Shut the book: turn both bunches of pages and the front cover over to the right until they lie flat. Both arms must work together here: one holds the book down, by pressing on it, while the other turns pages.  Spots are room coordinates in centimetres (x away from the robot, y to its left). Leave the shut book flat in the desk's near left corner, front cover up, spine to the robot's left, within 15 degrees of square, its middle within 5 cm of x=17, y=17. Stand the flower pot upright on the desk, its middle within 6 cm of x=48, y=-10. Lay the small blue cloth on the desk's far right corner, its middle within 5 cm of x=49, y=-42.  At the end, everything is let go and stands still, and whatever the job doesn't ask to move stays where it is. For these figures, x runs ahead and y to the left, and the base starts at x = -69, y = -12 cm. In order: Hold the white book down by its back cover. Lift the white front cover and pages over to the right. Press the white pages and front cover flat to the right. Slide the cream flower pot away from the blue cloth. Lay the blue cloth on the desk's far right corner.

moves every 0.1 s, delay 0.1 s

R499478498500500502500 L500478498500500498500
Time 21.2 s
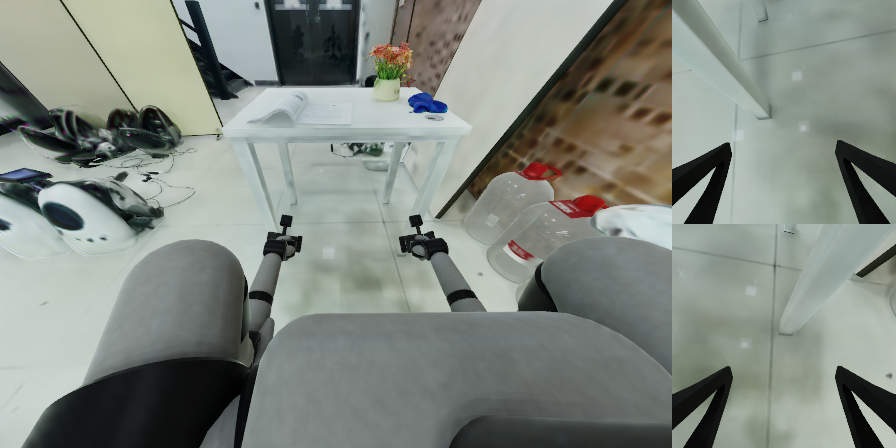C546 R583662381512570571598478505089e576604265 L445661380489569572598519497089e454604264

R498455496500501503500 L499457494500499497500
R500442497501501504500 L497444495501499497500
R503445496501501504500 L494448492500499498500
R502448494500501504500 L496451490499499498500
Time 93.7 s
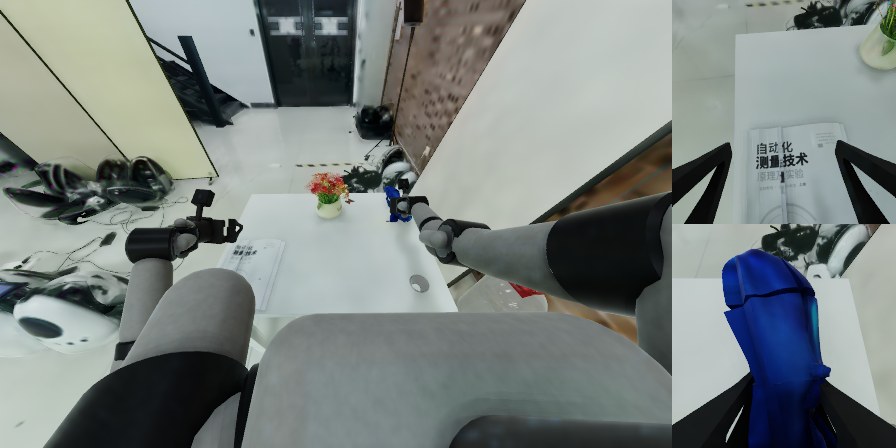C546 R568643418498564577600500503040e560572305 L414609352508564577600500490089e434598239

R498501500
hold
hold
hold
hold
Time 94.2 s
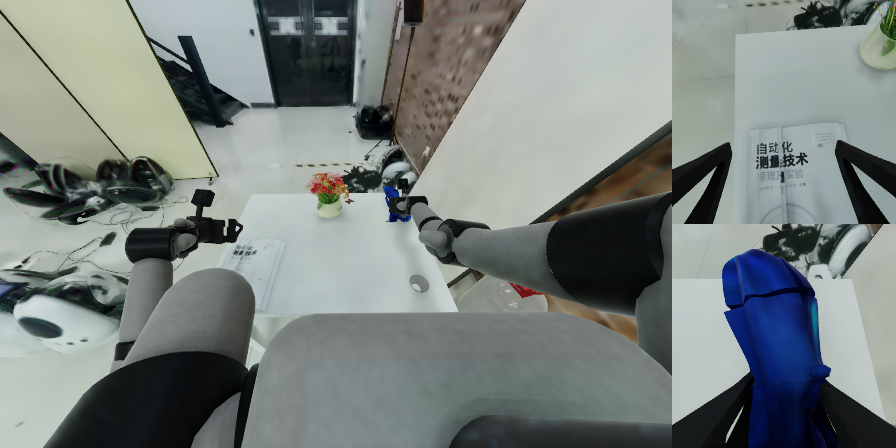C546 R567643419497564577600500503040e560572305 L414609352508564577600500490089e434598239

R500501500500500500540
R500501500500500500540
R501501500500500500528
R501501500500500500508
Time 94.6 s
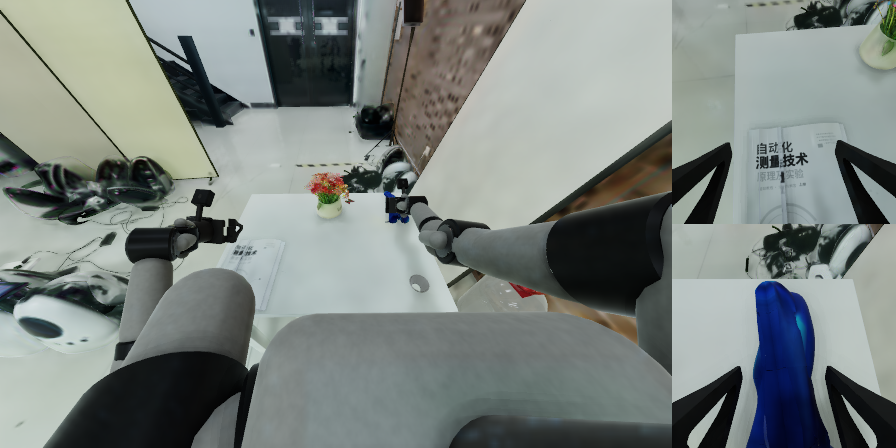C546 R567643419497564577600500503079e560572305 L414609352508564577600500490089e434598239

hold
hold
hold
R496493501501499500511
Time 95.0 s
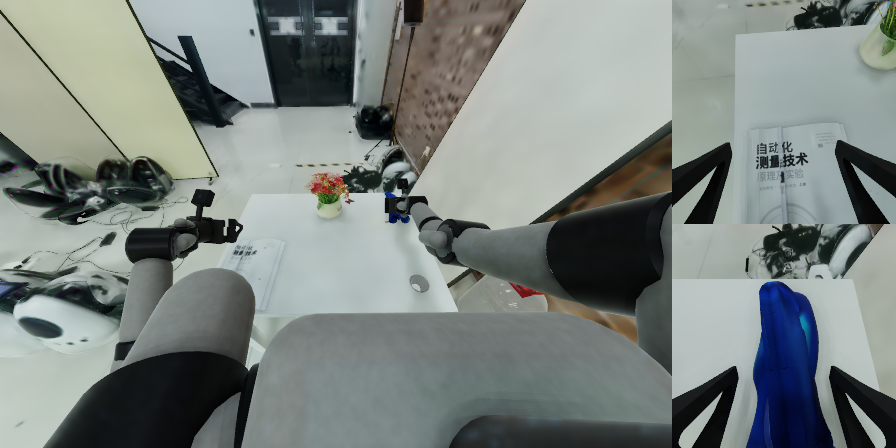C546 R567643419497564577600500503079e561571305 L414609352508564577600500490089e434598239

R501494497500500500511
R512488494500502498507
R519480493501503497500e499447515
R514474494e467431522
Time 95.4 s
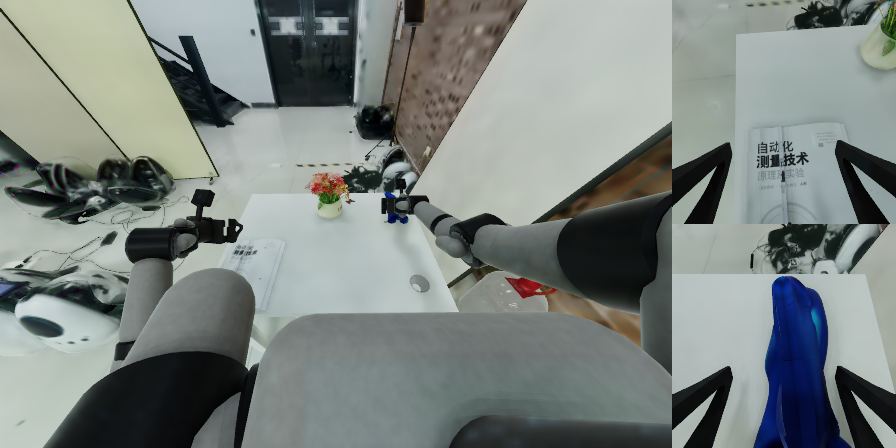C546 R564643414495566575600501505089e563563306 L414609352508564577600500490089e434598239

R514460499503502498500e447433520
R506450507506501499500e452449511
R491460507505499500500 Le496492497
R485480502502498501500 Le497485494
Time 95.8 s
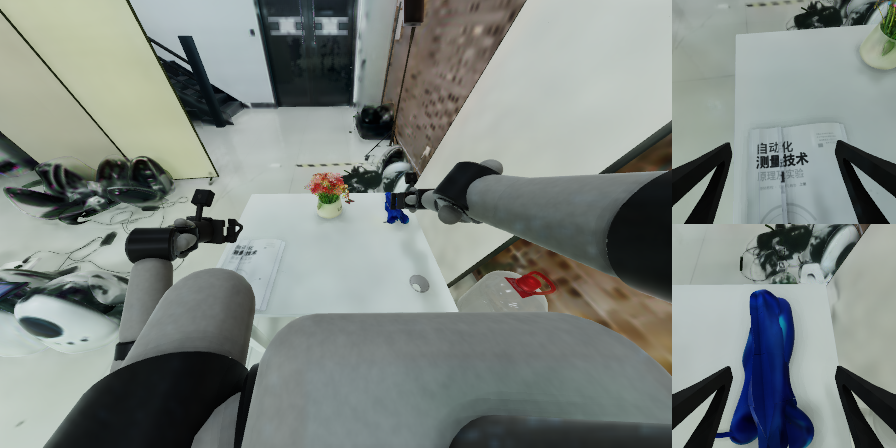C546 R569630414499564577600499502089e552545311 L414609352508563577600500490089e434597238

R493491495
R499488496
R499488497
R499489497
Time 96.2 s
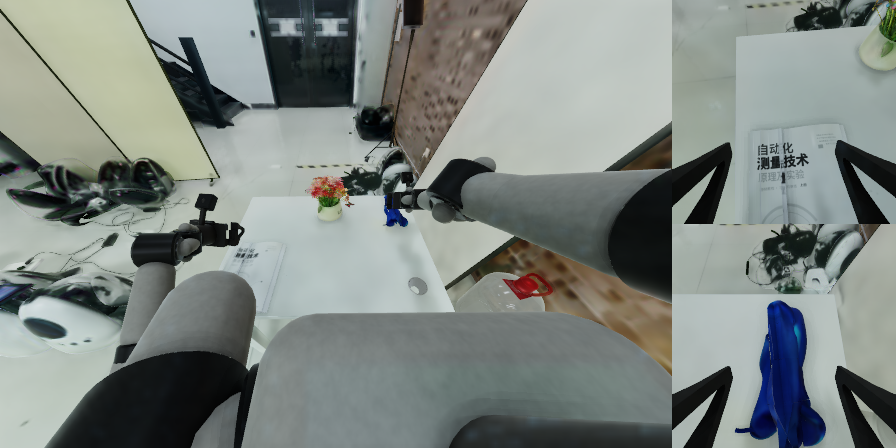C546 R567633412498564577600500503089e550546311 L414614352507563577599501490089e434598237

R499490497 L500503500
R499491497 L500503500
R499492498
R499495498
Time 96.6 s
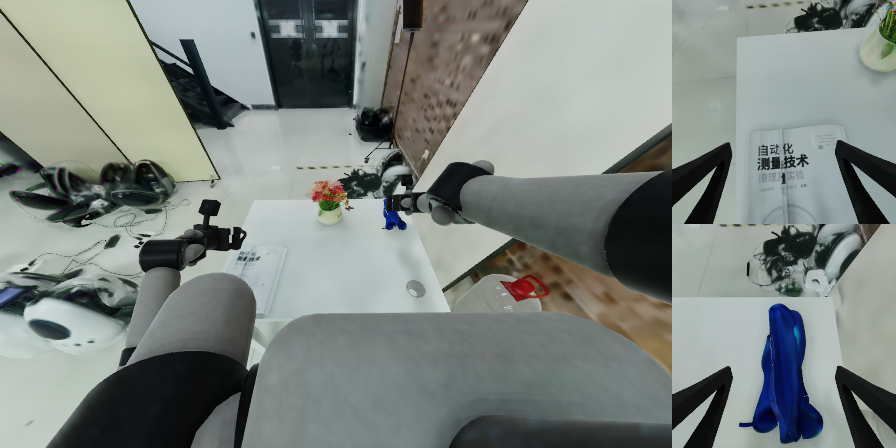C546 R567635411498564577600500503089e550547311 L414619352508563577600500490089e435599236

R499498499 L500503500
L500503500
L500503500
hold
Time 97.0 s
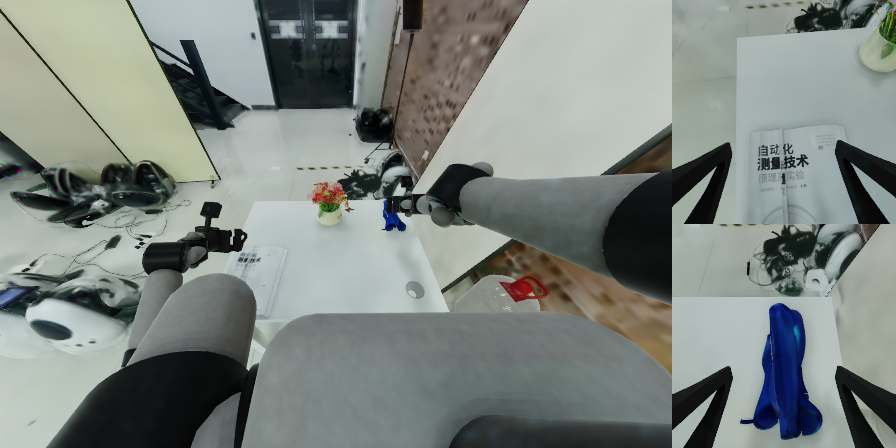C546 R567636411498564577600500503089e550547311 L414620352507563577600500490089e435599235

hold
hold
hold
hold
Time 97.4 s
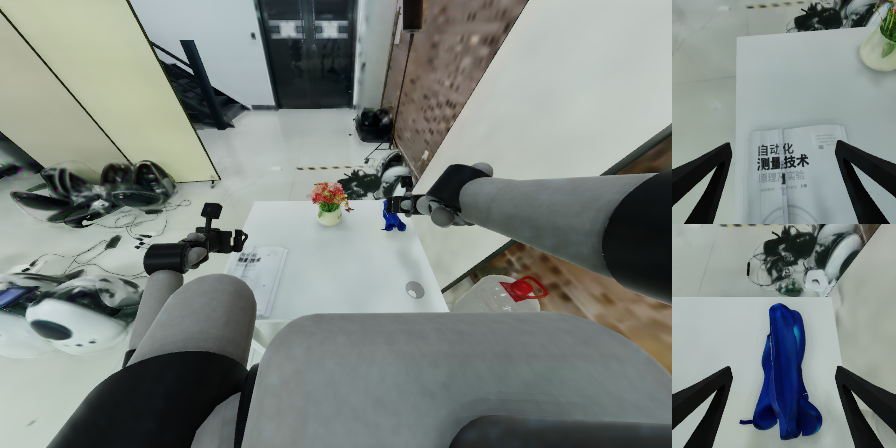C546 R567636411498564577600500503089e550547311 L414621352507563577600500490089e435599235

hold
hold
hold
hold
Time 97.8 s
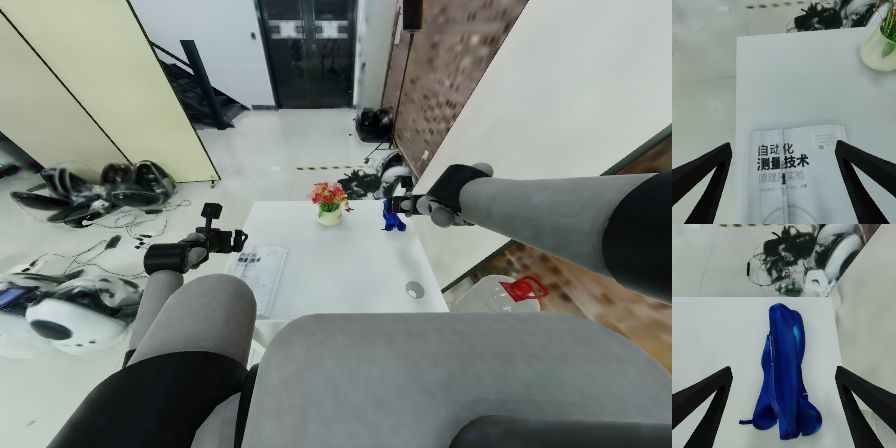C546 R567636411498564577600500503089e551548311 L414621352507563577600500490089e435599235

hold
hold
hold
hold
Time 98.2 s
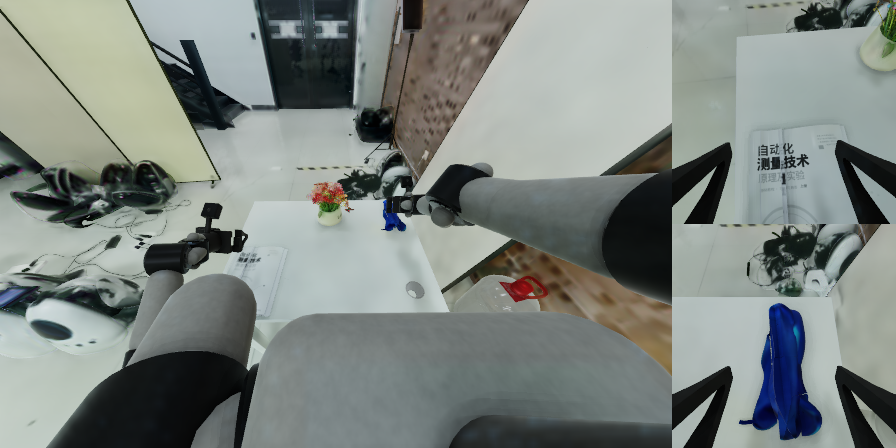C546 R567636411498564577600500503089e551548311 L414621352507563577600500490089e435599235

hold
hold
hold
hold
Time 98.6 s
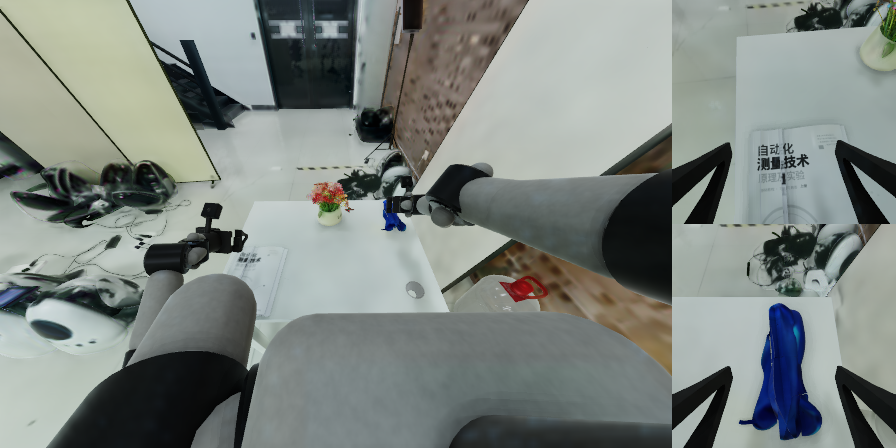C546 R567636411498564577600500503089e551548311 L414621352507563577600500490089e435599235

done
